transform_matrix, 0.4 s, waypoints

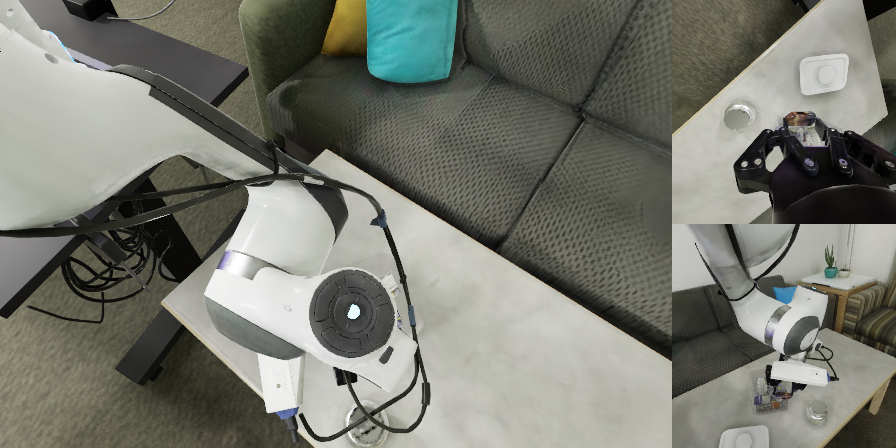R 574 -61 173, -16 17 -97, -63 74 23, 53. Camera 665 -222 814, -25 46 -85, 88 48 0
matrix: -0.762 -0.629 -0.155 0.574 -0.647 0.744 0.167 -0.061 0.010 0.228 -0.974 0.173; gripper: 0.053

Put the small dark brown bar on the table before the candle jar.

matrix: -0.853 -0.516 -0.076 0.565 -0.522 0.846 0.109 -0.146 0.008 0.133 -0.991 0.075; gripper: 0.013
